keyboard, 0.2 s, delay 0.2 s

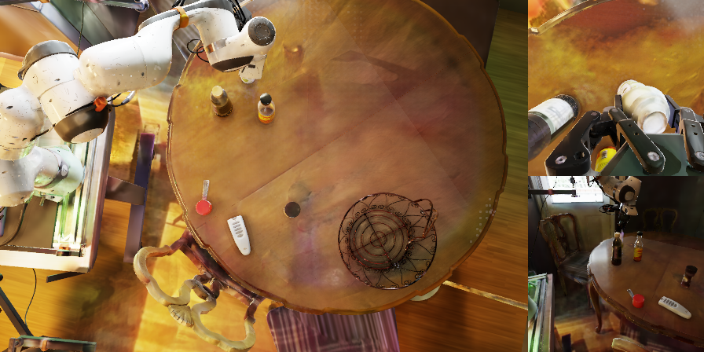R -61 1295 527, -17 97 20, 76 0 65, 53. Camera 1444, 0 99 12, 100 0 0

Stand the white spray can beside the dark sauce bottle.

> d1 r44 s3 x40
